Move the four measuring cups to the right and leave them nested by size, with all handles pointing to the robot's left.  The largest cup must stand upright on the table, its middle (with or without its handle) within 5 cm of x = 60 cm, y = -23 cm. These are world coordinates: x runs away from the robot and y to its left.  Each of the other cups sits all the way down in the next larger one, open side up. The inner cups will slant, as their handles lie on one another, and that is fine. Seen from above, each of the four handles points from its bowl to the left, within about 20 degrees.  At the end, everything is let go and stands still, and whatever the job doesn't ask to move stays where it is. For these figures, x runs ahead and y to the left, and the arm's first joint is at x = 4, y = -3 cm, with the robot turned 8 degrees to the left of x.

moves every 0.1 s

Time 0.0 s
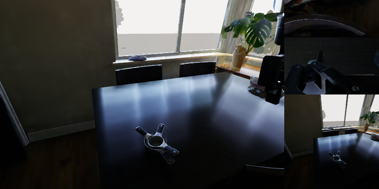C527 R581539317524597500407522470088e646434238

R489505504500498502500
R478511507499496503500
R466517511499495504500
R458522512498495504500
R453524513497495504500
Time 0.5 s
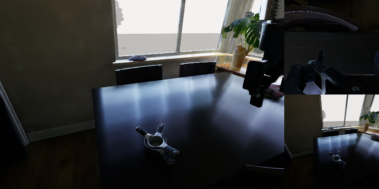C527 R575543320520598501408519467088e643433242

R464518510497496503500
R464518511498497503500
R462518513499497503500
R458521515499497503500
R467516513
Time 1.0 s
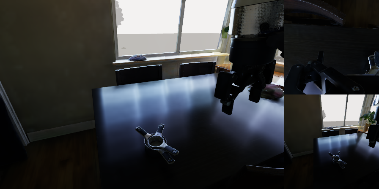C527 R562550323515599500409514462088e635430255

R467519514499498501500
R465521517500497502500
R462522517500497503500
R460526517500496503500
R459528518500496503500
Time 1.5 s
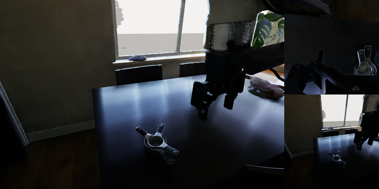C527 R549558327511599500410510457088e626431269

R463526517500497503500
R462528516499497503500
R461529516499496504500
R467525514500497504500
R469525513500497504500
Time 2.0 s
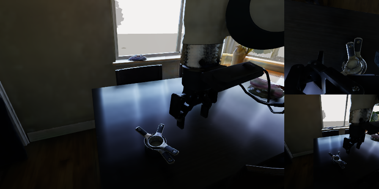C527 R537568331506600500413505452088e617435283

R472524512500497503500
R474521511500497503500
R479517509500498502500
R482515508501498502500
R485512507
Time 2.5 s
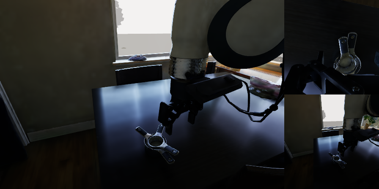C527 R530576333503600499414502448088e612439291

R487510507501499502500
R488509506
R489508506501499502500
R490508506
R491508506502498502500
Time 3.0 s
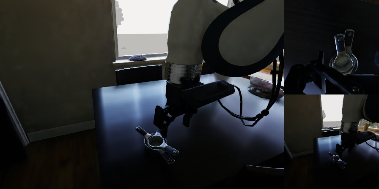C527 R527579334501600499415500447088e610441295

R492507506
R494505506
R496502505
R497500505
R497499505
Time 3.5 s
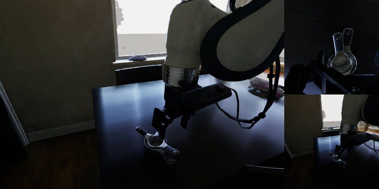C527 R525581335500600499416499446088e609442296

R497499504
R498500503
R498500502
R499501501
hold
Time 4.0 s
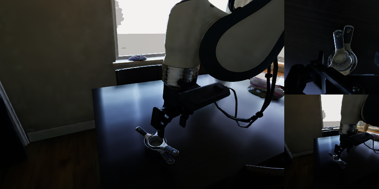C527 R525581336500600500416500446088e608442296

hold
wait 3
R499514501
R497529502
R496534502
R494542503
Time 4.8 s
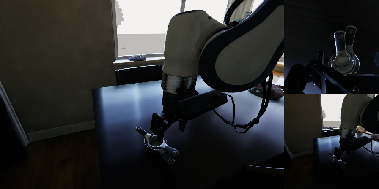C527 R525587336500600501416500446088e606445299

R492546505
R492534504
R493531504
R493528503
R495525503
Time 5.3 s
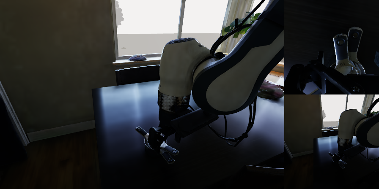C527 R523600337500600500416500446088e600453306

R496524502
R497520501
R497516501
R500508500
R502502498
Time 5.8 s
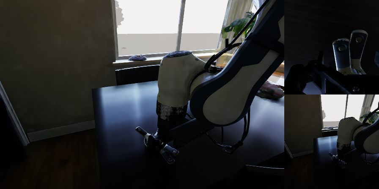C527 R523607337500600500416500446088e596457308

R502498498500500500460
R502497499500500500460
R502497499500500500460
R502497499500500500460
R502497499500500500460
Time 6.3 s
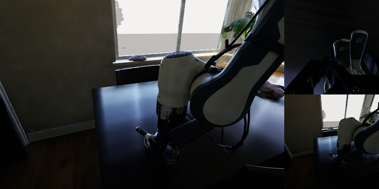C527 R523607337500600500416500446048e596457309

R502497499500500500460
R502497499500500500460
R502497499500500500467
R502497499500500500474
R502497499500500500474
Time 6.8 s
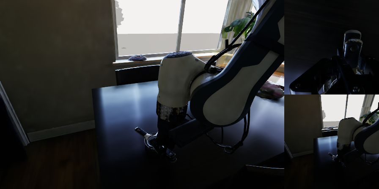C527 R523607337500600500416500446026e596457309

R502497499500500500474
R502497499
R502497499
R502497499
R501497499
R503490498
R504482497
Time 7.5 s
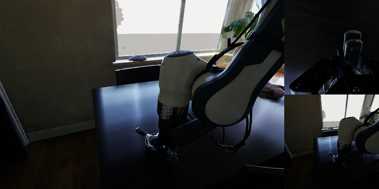C527 R523606337500600500416500446026e597456308

R501474499
R498468500
R499474501
R500483500
R502492499
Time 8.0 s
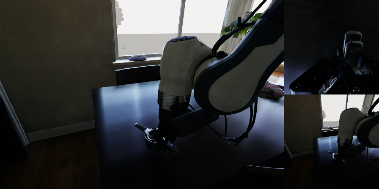C527 R523598337499600502416500447026e600451305

R502498498
R502500498
hold
hold
hold
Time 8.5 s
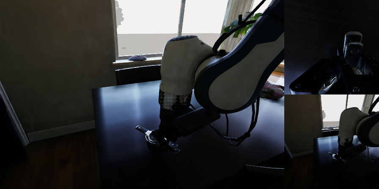C527 R524598337500600500416500446026e601451305

R498499501
R497499501
R497499502
R498500502
R498500502
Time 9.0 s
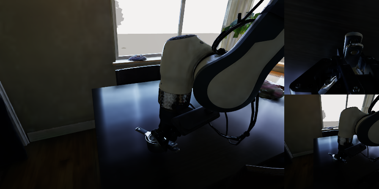C527 R523597337500600500416500446026e601451305

hold
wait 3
R500502500
R505500502500507500490
R509498504500514500490
R520497510501521499490
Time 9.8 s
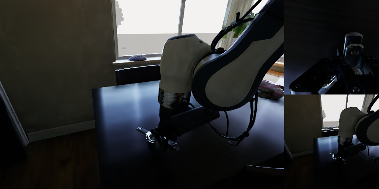C527 R524597337500600499413499451026e601451305

R529495515502524499490
R540493519502525499490
R546492521502524500490
R542491518502520500490
R543492518503519501490
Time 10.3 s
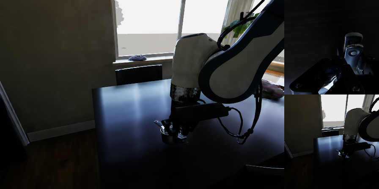C527 R536597346502600499403502476026e605449305

R543492518503518501490
R542493518503518501490
R544494520503518501490
R544494521503519502490
R542494521503518502490
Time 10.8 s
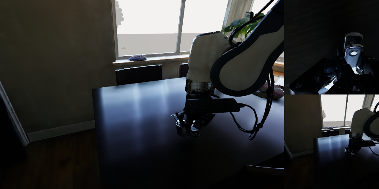C527 R549596353503600499400503494026e610446304

R543495522503519502490
R543495522503519501490
R542495522503518501490
R542496523503518501490
R542496523503519501490
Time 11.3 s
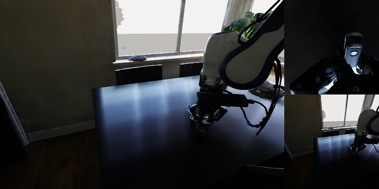C527 R566596364503600499402503517026e615445305

R542497524503519501490
R542498524503518501490
R541498525503518501490
R541498525503518501490
R541499526503519501490
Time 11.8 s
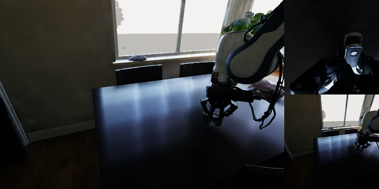C527 R581596374503600499407503538026e619444308

R540500528504518501490
R540501530504518501490
R528501523503514501490
R527503524503514501490
R528505526502515500490
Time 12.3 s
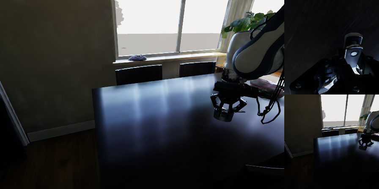C527 R594595382503600500416502554026e623445309

R533507530502516500490
R528508526502513500490
R530509527501514500490
R531510528501516500490
R532510529501517500490
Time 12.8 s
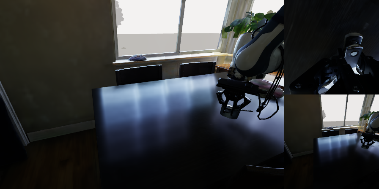C527 R605596391502600501426501567026e625447313

R535512532501519499490
R536513534501521499490
R528512528500518499490
R525513528500519499490
R523514528500522499490
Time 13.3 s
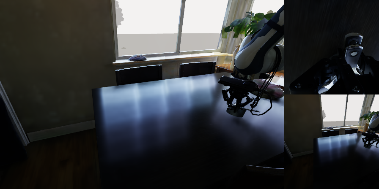C527 R616599401502600502442500582026e627451319

R521516529500524499490
R519518528500526499490
R513521523500519499490
R508524519500512499490
R505522512500507499490
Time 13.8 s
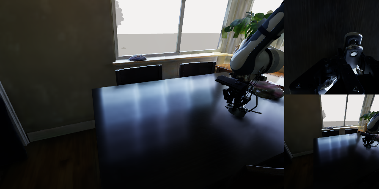C527 R620603409502600502462499592026e627456324

R505521507499504498490
R505517501499503498490
R506512497499503498490
R506510496
R506508497
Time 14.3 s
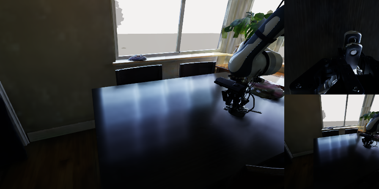C527 R620605410502600501463500593026e626459326

R506508497500502499518
R506508497500502499518
R506508497500502499518
R506508497500502499510
R505507497
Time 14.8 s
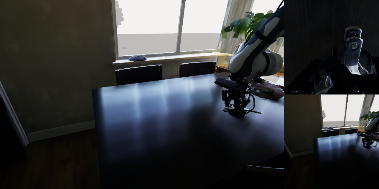C527 R621606409502600500464500593044e626459326

R503505498
R501503500
hold
hold
hold
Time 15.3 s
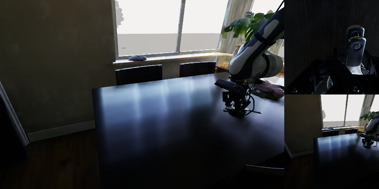C527 R622607409503600501465500594044e626460327

hold
hold
R494490497499500501500
R488481495499499503500
R488481495499499503500
R490483494498500503500
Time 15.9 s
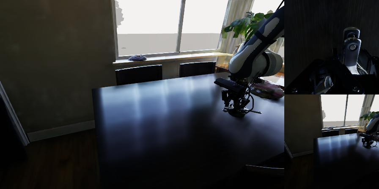C527 R620605410502600502464499593044e626459326

R493487492498500502500
R496491492497500502500
R496493492497500502500
R496494493497500502500
R497494494
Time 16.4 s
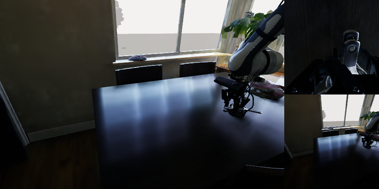C527 R619604409501600501465500594044e626457325

R499495496
R500497498
R501499499
hold
hold
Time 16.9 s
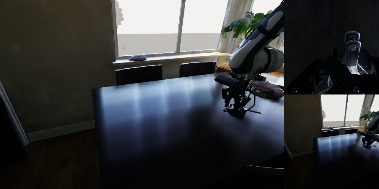C527 R619602408500600500465500594044e627456324

hold
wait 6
R494501501500499500500
R490500501500497500500
R489500501
R492500501
